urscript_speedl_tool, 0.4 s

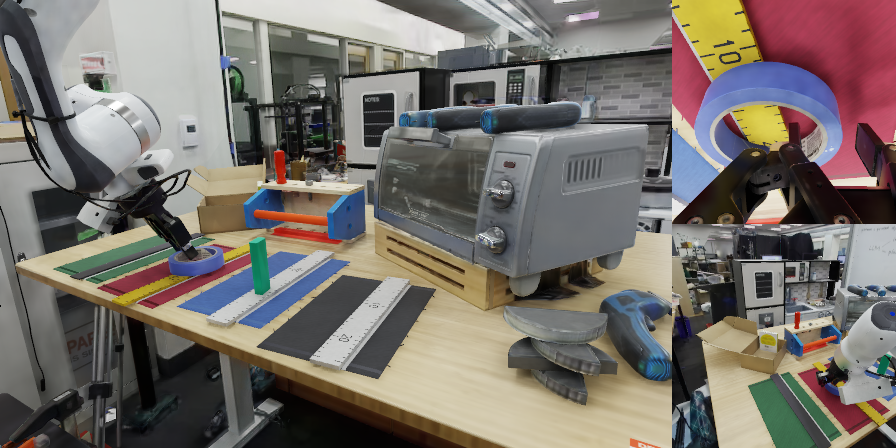R -319 275 817, 34 89 30, -68 1 73, 41. Camera 305, -1 28 96, 100 5 0

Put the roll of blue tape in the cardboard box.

speedl(in_tool([-0.002, 0.000, 0.000, 0.00, 0.00, 0.00]), a=5)
rq_move(254)
